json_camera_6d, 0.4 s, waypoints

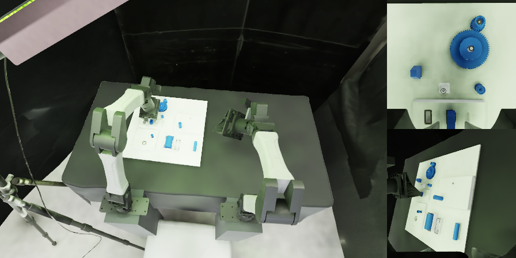R 113 16 898, -60 -14 78, 74 28 62, 60. L -212 -42 1062, 2 23 97, 99 12 -4, 36. Camera 932, 1 -52 -86
{"right": {"position": [0.113, 0.016, 0.898], "rotation": [0.305, -0.950, 0.066, 0.736, 0.280, 0.617], "gripper": 0.060}, "left": {"position": [-0.212, -0.042, 1.062], "rotation": [0.126, -0.967, 0.223, 0.992, 0.119, -0.043], "gripper": 0.036}}

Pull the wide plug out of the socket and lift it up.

{"right": {"position": [0.113, 0.010, 0.891], "rotation": [0.295, -0.955, 0.044, 0.730, 0.255, 0.635], "gripper": 0.060}, "left": {"position": [-0.213, -0.051, 1.051], "rotation": [0.128, -0.972, 0.195, 0.991, 0.118, -0.061], "gripper": 0.036}}
